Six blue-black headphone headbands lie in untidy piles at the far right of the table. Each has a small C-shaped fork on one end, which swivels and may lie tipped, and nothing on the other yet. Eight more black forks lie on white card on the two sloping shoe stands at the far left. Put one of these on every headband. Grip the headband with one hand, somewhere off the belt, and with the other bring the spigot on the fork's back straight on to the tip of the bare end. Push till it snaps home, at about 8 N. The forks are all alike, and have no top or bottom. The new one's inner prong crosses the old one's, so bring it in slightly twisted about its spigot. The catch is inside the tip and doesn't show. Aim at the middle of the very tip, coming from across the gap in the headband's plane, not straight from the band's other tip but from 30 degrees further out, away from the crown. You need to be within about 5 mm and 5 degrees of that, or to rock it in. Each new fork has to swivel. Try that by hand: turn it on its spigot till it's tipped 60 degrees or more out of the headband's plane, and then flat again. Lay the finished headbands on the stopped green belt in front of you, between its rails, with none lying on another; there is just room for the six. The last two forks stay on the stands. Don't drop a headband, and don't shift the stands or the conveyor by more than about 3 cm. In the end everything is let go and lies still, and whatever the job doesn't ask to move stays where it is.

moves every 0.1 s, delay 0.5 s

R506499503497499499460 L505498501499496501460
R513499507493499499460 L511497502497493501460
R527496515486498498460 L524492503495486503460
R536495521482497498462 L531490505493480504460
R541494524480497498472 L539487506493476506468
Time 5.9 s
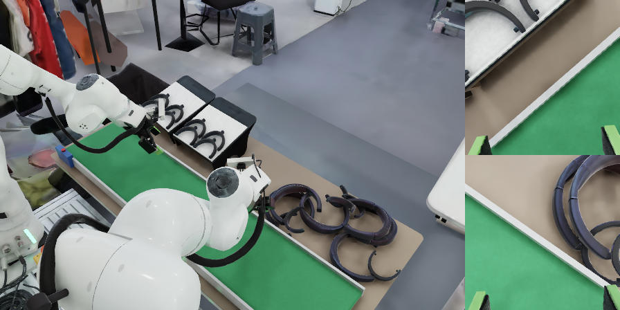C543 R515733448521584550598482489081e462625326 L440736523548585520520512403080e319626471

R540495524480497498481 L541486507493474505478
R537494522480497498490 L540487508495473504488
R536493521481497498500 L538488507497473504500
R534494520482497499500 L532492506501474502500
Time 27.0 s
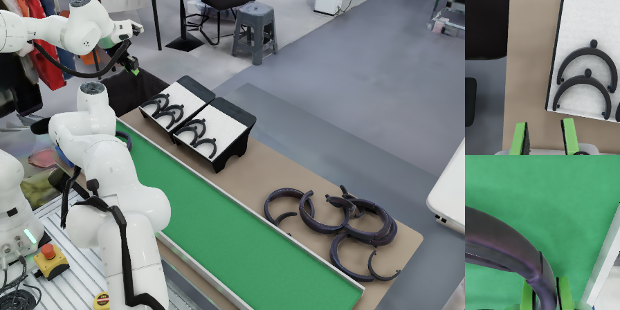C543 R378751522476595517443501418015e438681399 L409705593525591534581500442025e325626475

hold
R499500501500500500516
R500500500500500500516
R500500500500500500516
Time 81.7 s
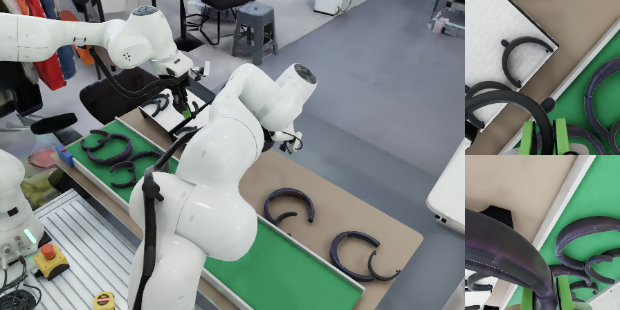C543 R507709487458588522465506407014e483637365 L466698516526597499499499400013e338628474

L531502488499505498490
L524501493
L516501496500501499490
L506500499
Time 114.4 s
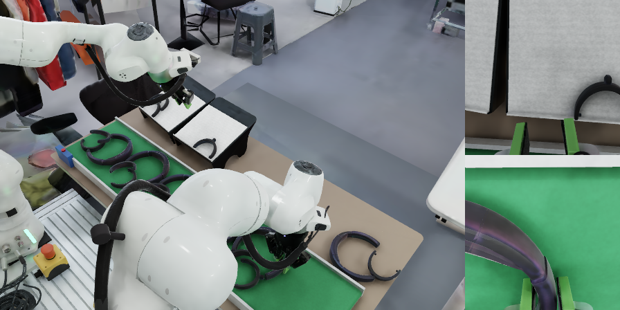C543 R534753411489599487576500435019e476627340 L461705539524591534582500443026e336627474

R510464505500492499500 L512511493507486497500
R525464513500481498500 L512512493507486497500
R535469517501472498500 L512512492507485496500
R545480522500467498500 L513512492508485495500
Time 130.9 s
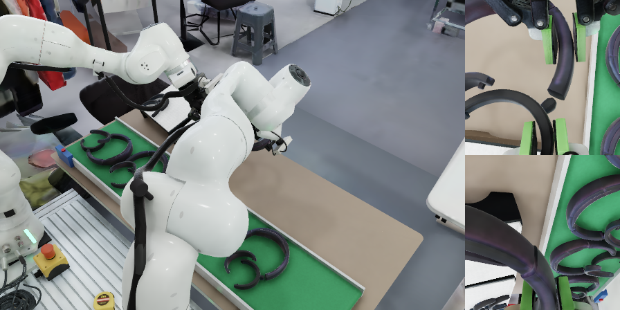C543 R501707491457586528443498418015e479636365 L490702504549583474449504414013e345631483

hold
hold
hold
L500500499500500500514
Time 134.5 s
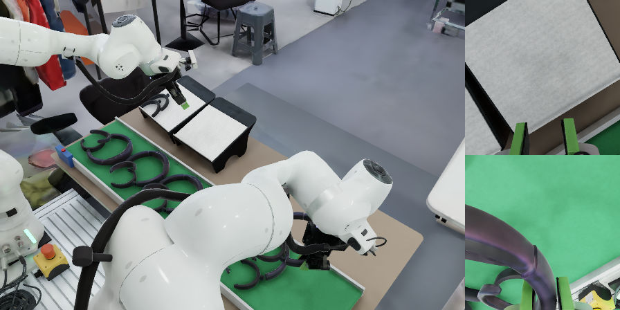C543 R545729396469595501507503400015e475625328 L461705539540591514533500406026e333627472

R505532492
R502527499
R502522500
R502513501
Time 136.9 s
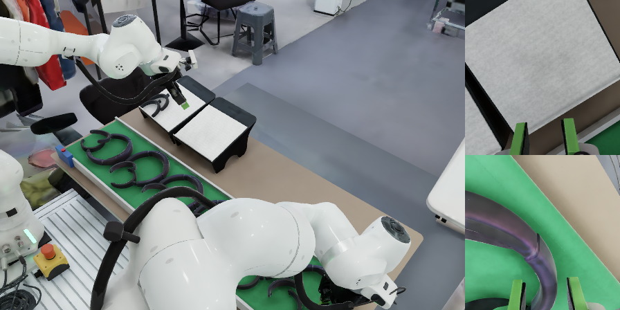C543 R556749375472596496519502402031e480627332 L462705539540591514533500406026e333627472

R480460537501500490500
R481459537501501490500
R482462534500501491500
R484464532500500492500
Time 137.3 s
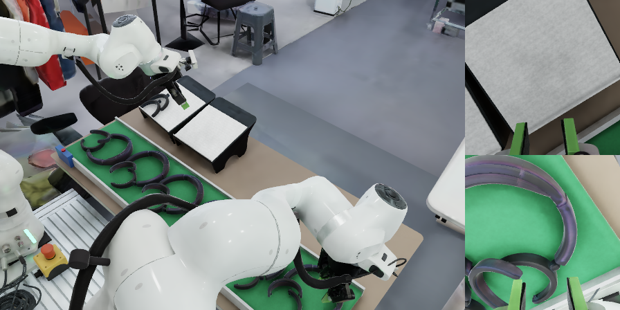C543 R554731383478598497520502402031e473625325 L462705539540591514533500406026e333627472

R489475523500500494500
R493483514500501496500
R498494503
R500498501
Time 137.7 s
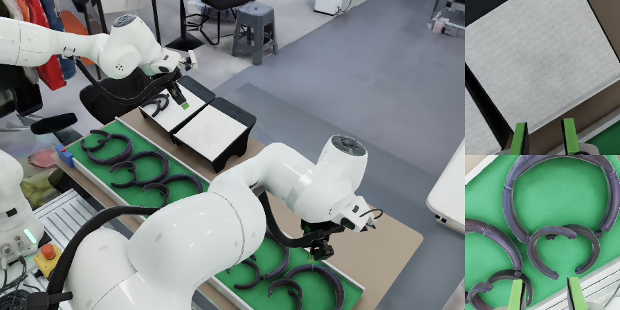C543 R545713399492600500520501402031e465625318 L462705539540591514533500406026e333627472

hold
hold
hold
hold
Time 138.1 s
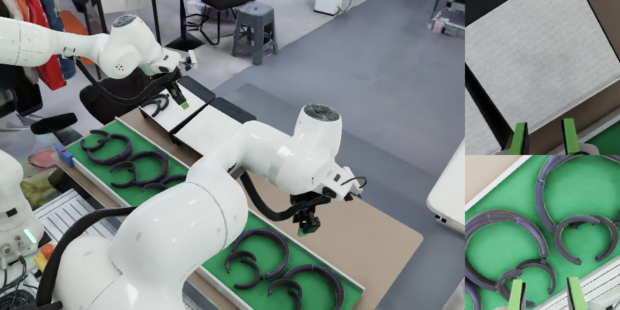C543 R541704408499600501520501402031e463625318 L462705539540591514533500406026e333627472

hold
hold
hold
hold
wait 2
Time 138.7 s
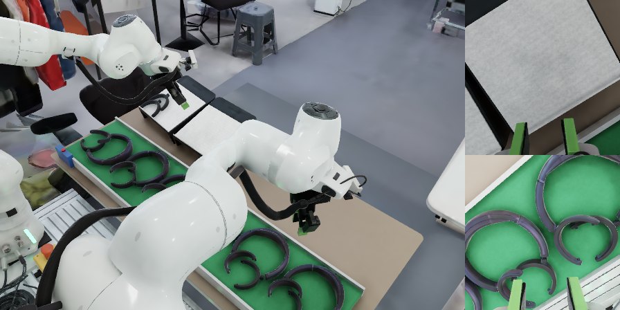C543 R541703408500600500520500402031e463625318 L462705539540591514533500406026e333627472

hold
hold
hold
hold
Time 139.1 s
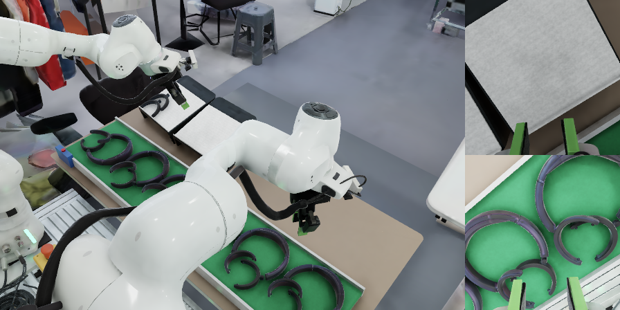C543 R541703408500600500519500402031e463625318 L462705539540591514533500406026e333627472

done
